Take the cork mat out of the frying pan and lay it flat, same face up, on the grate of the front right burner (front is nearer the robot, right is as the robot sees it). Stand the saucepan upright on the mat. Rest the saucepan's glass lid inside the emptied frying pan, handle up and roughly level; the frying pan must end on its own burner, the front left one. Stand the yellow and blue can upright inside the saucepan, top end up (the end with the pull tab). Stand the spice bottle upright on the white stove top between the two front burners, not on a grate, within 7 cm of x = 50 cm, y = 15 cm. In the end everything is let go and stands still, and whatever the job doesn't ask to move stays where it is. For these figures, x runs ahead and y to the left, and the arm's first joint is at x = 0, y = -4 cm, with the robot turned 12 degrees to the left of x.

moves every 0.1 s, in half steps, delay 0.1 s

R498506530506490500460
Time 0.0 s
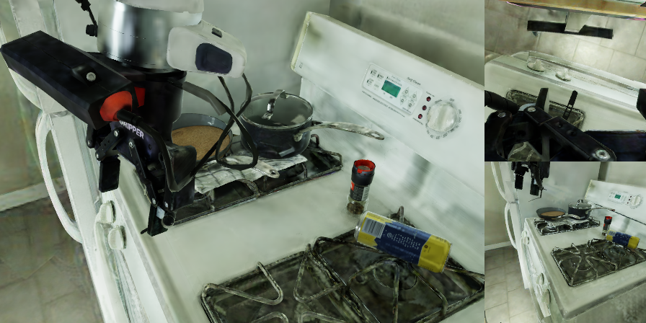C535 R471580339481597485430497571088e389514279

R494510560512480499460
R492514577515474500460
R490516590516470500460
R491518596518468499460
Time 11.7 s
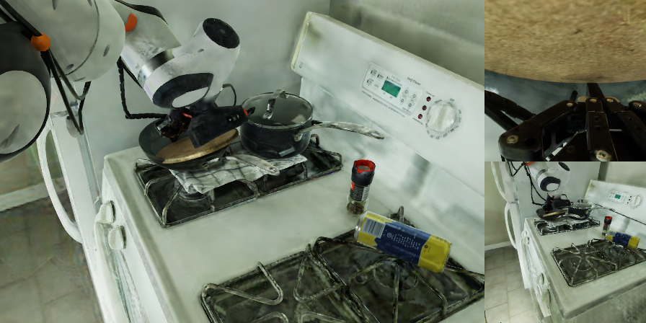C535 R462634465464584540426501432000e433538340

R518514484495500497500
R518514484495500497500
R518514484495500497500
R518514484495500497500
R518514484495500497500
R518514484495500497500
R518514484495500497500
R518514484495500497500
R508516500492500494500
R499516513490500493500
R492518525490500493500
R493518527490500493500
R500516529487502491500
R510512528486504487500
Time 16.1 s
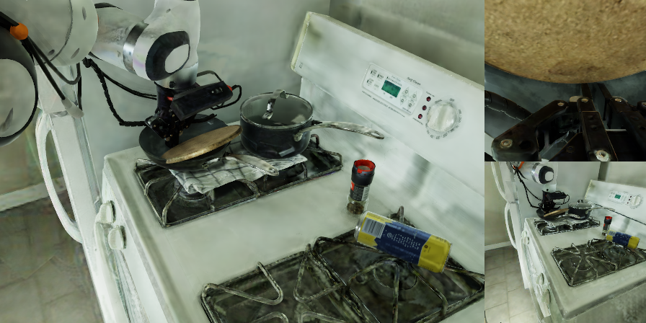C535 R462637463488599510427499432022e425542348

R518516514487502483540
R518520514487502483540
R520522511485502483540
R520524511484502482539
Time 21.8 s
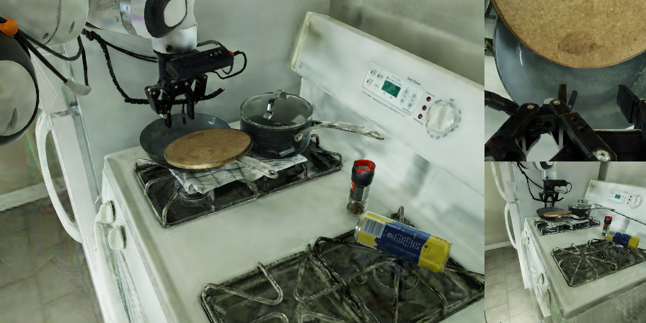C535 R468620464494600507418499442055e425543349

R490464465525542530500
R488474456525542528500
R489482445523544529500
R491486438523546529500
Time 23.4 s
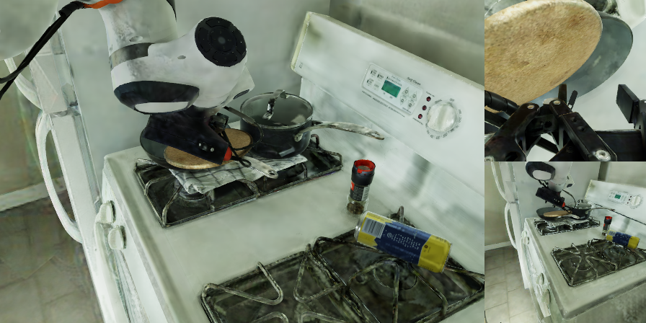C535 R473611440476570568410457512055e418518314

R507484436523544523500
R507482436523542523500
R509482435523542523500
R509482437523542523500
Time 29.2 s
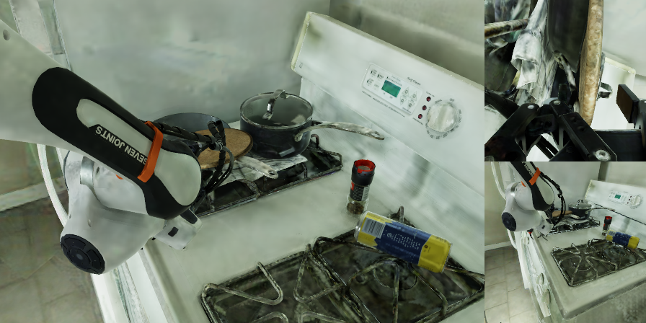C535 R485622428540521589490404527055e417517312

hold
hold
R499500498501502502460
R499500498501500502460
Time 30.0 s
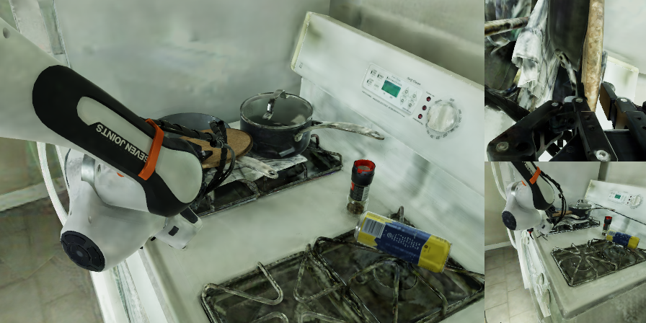C535 R485622428540521589491404527013e417517312

R498498501500500500488
R499502496500500500488
R498504494500500500488
R498504494
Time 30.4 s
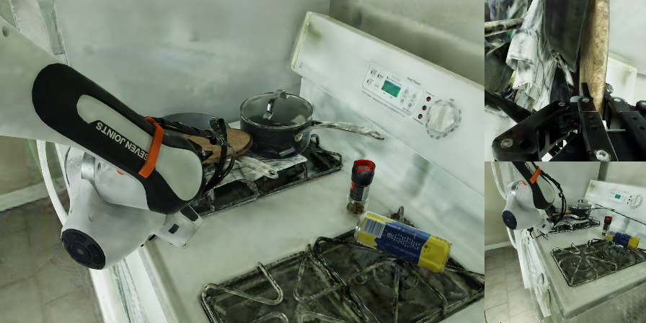C535 R485621428540521589491404526012e417517312

R498504494
R498504494
R498504494
R498504494
R498504494
R498504494
R498504494
R498504494
R499504496
R501504496
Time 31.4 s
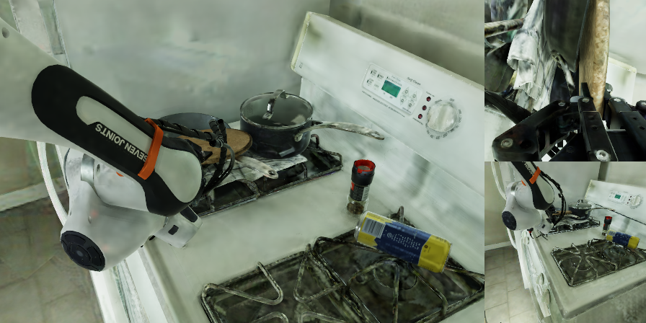C535 R485621428540520589491404526012e417517312

R501504498
R501504498
R501504498
R501504498
R502504499
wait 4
R498476494
R495446491
R494420485
R491394484
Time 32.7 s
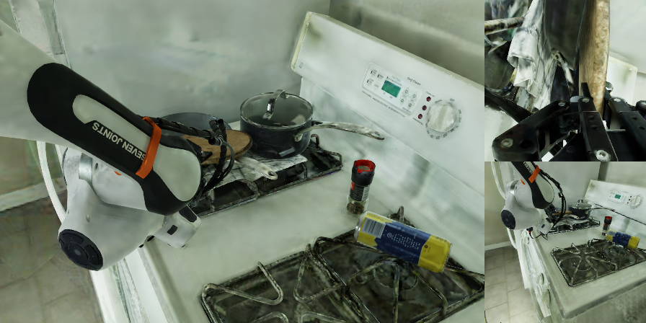C535 R485620426541523588493404528011e415516309

R492386479
R495380481505492496490
R503398466505482496490
R514418454504474499490
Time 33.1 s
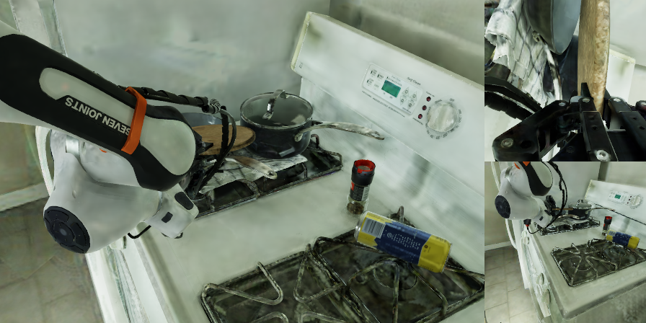C535 R486610421540526588495405530011e410514302

R525438441504470499490
R530450436504468501490
R526452439504466501490
R523454442507464502490
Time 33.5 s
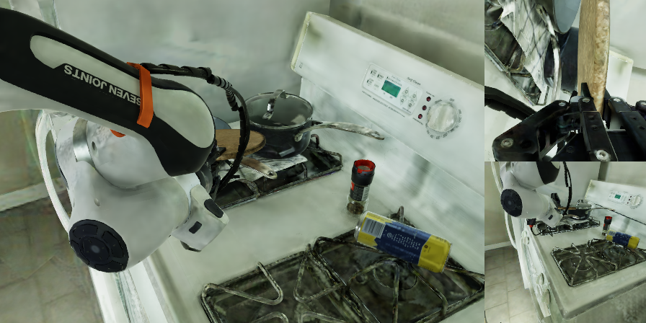C535 R494608408530529591494406532011e409513296

R519454443505464503490
R519456443505464503490
R519458443505464503490
R519458443504464505490
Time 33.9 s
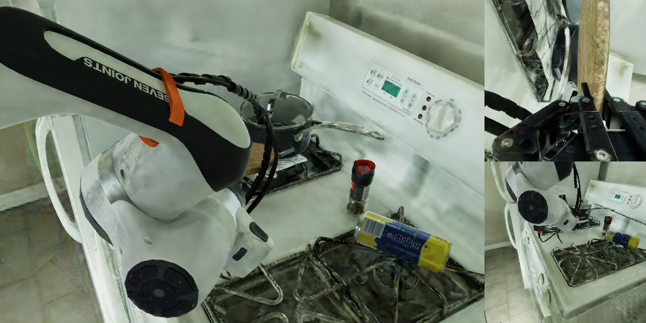C535 R501607396517530594492406532011e410513292

R524462444504462505490
R531464446501462504490
R537470446499462504490
R539478447497462505490
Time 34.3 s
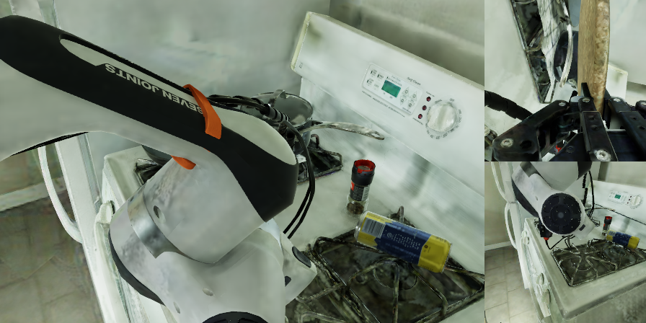C535 R506605383503530595491405530011e414514291

R541482447495462505490
R543484444495462505490
R545486444495460505490
R543488440494460508490
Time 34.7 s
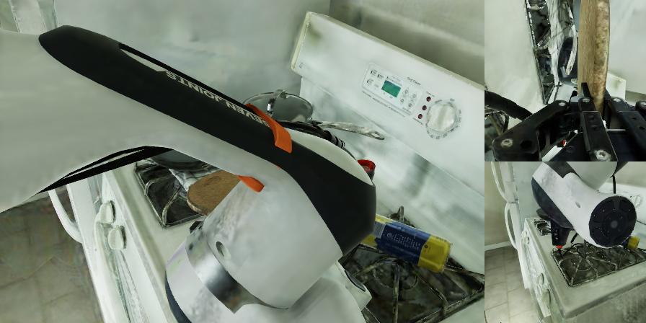C535 R513604371490531595490405530011e422516294

R545490440494460508490
R545492438492460508490
R545494438492458508490
R542496436492458508490
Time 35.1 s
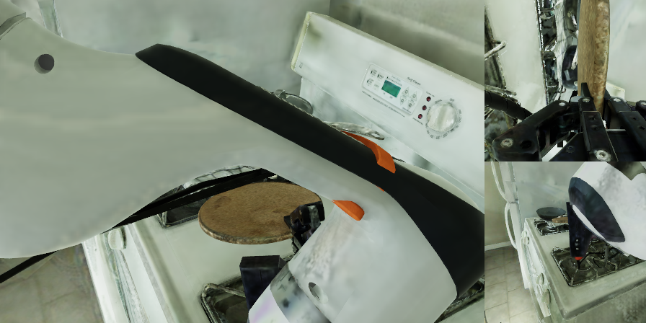C535 R520603359477531592489405529011e434520297

R541508445491460507490
R538520450491462507490
R532538466493468504490
R527552476495474504490
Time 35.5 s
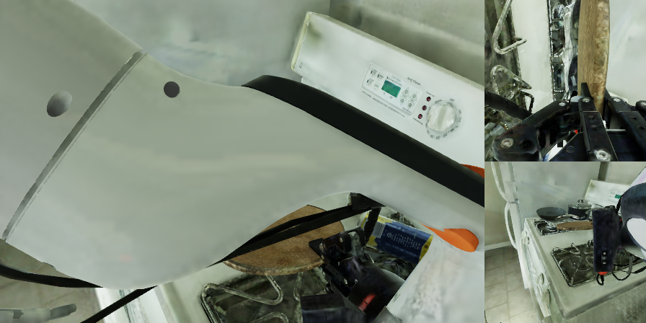C535 R527607350466533588489405530011e446527300

R520560488496478501490
R512556497498480501490
R507546502500482500490
R502520506500482500490
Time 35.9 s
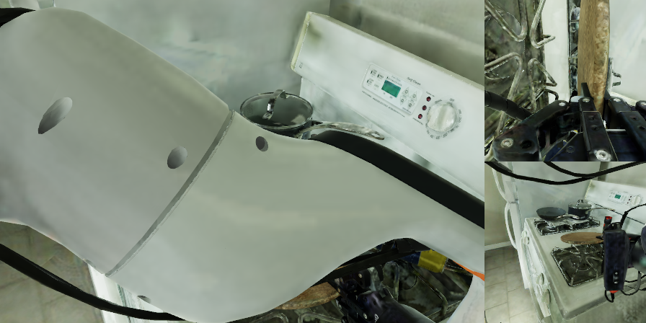C535 R531618347464534587489406533011e454533302

R500510508502484499490
R501502510504486499490
R498500509504486499490
R499500511504486499490
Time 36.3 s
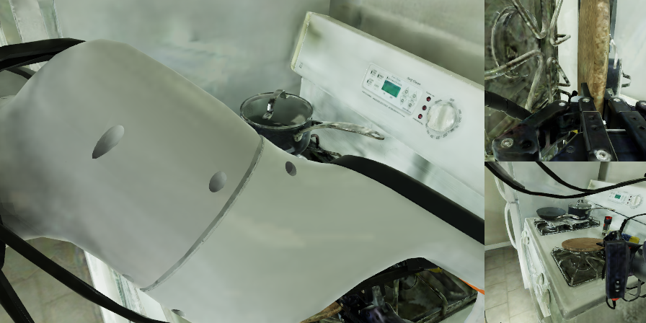C535 R532623347463535586489406533011e458537303

R499500511504486499490
R499498513504488499490
R499498513504488499490
R499498513504488499490
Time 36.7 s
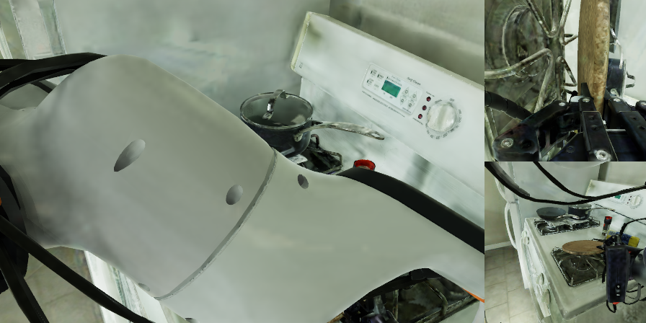C535 R532626347462535585489407534011e459538303

R499492513506488498490
R500486515506488498490
R498482515506488498490
R497482513504488499490
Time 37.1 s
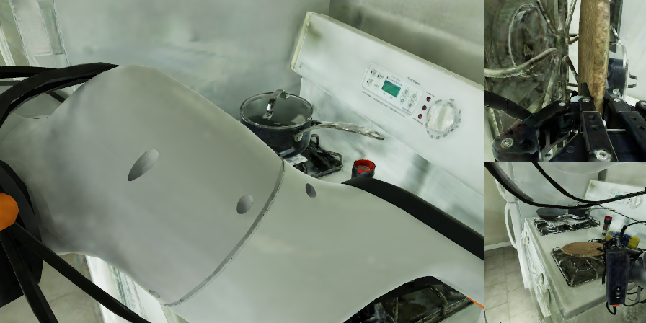C535 R533627347462535585488406533011e460540303

R496482514504488499490
R496482514504488499490
R494484510504490499490
R493490504502492499490
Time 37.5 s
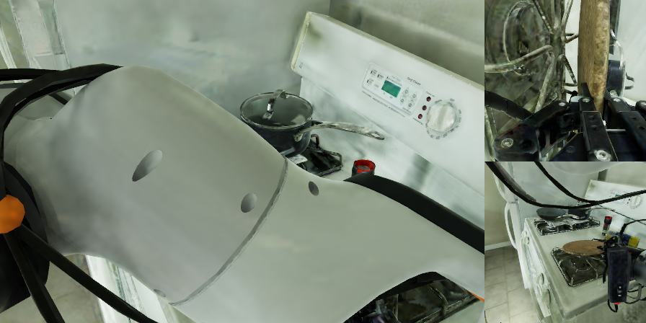C535 R533626348460534585487406531011e461540303

R494496500
R495500495
R497500497
hold
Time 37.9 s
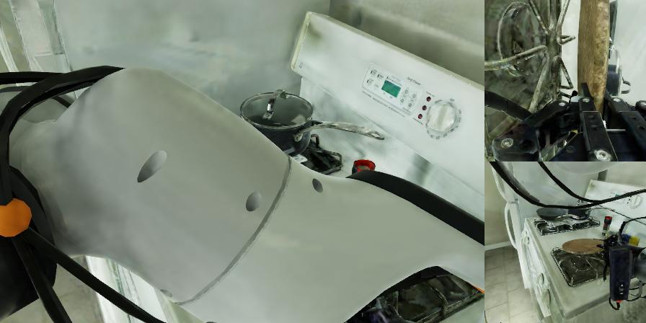C535 R532625348458534584486406531011e461541303

hold
hold
R499510498498500501523
R501518496498500499523
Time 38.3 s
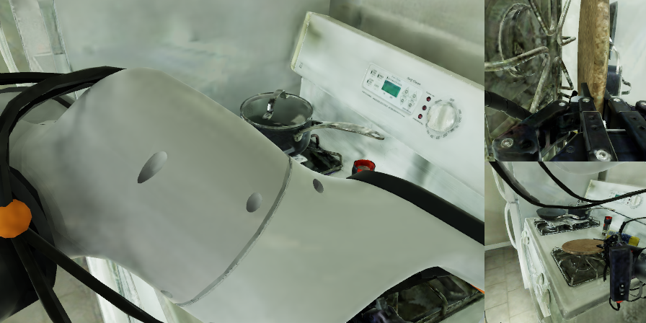C535 R532625348457534584486406531012e462541303

R504528493498502499522
R506536490495502497513
R507544490493502496500
R510550491493502496500
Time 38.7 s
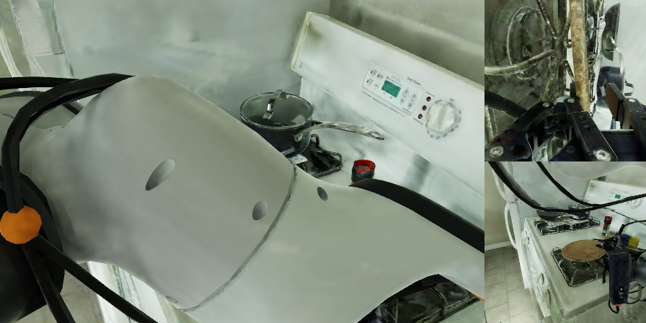C535 R532629347457534584486406532034e463542303

R510552493490502494500
R512554492490502494500
R514546492490502494500
R514536490492502494500
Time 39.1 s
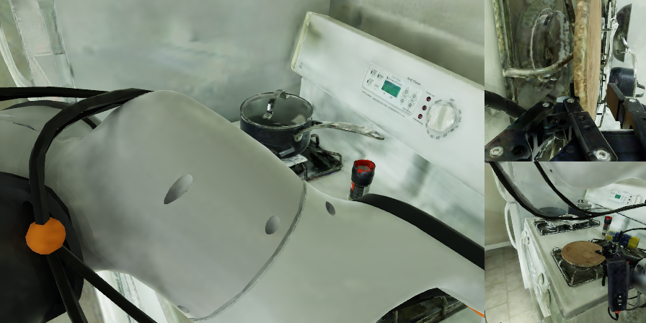C535 R532635345457537582485407534034e464544304

R518522483495502495500
R522514473495502495500
R520508476495502497500
R520506474
